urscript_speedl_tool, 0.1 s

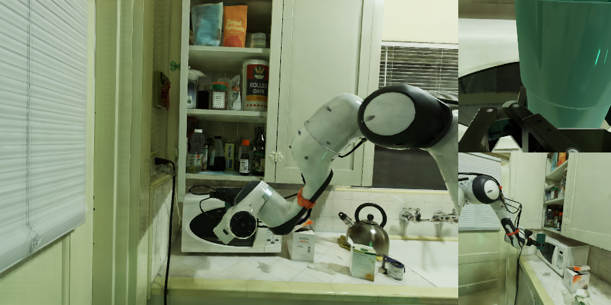R 33 287 903, -3 22 97, 100 -1 4, 75. Camera 511, 0 4 100, 100 -4 0

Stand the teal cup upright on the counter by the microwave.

speedl(in_tool([-0.275, 0.032, 0.028, 0.00, 0.00, 0.00]), a=5)
rq_move(157)
